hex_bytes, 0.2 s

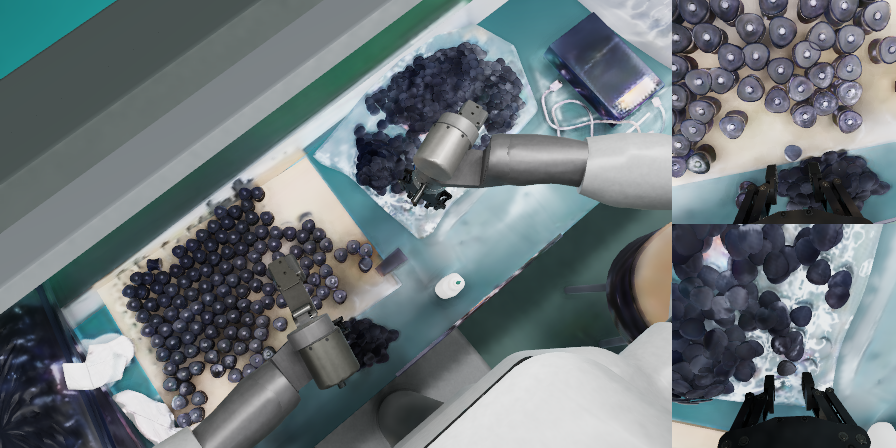R 146 1030 280, 0 100 0, 86 0 -52, 26. L -25 1015 47, -3 99 15, 88 -4 47, 31. Camera 1054, 0 98 22, 100 0 0

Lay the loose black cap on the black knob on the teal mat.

800800800800800800A4880F81984883A73E77C991
